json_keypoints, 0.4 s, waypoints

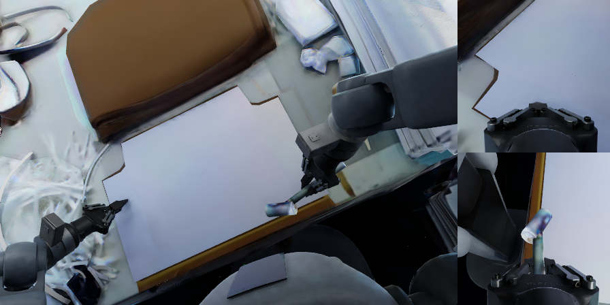R 224 -120 97, -25 38 -89, 97 17 -19, 17. L 374 352 11, 37 -53 -76, -82 -58 0, 0. Camera 138 -60 897, 29 10 -95, -31 -93 -19
{"right": {"points": [253.4, -165.9, 204.1, 206.0, -123.0, 100.9, 241.8, -116.7, 93.7]}, "left": {"points": [329.5, 415.3, 102.3, 366.3, 346.0, 10.9, 382.6, 357.6, 10.9]}}

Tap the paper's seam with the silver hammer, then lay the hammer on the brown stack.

{"right": {"points": [257.7, -201.0, 168.9, 219.4, -157.6, 63.4, 238.7, -154.3, 59.6]}, "left": {"points": [328.2, 415.8, 99.8, 364.5, 347.1, 7.8, 380.8, 358.7, 7.7]}}
